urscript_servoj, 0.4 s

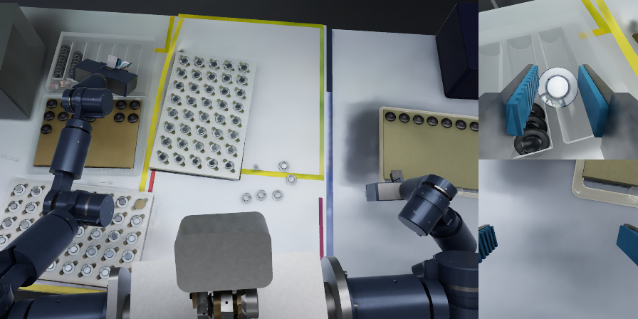R joints 120 -68 61 133 33 -129 -130, 308 -429 56, 29 0 -96, -2 -100 0, 91. L joints -136 -103 92 -46 -2 39 18, 779 299 38, 77 -25 -58, -36 -93 -8, 30. Camera -47 -12 1155, 40 -2 -92, -6 -100 0
servoj([2.0923, -1.1877, 1.0629, 2.3127, 0.5791, -2.2460, -2.2772]) # right
rq_move(1) # right
servoj([-2.3718, -1.7980, 1.6093, -0.7983, -0.0419, 0.6770, 0.3076]) # left
rq_move(171) # left

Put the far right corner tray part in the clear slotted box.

servoj([2.0841, -1.1826, 1.0653, 2.3126, 0.5749, -2.2389, -2.2817]) # right
servoj([-2.3918, -1.8728, 1.5018, -0.6705, 0.1681, 0.4726, 0.1110]) # left
rq_move(223) # left
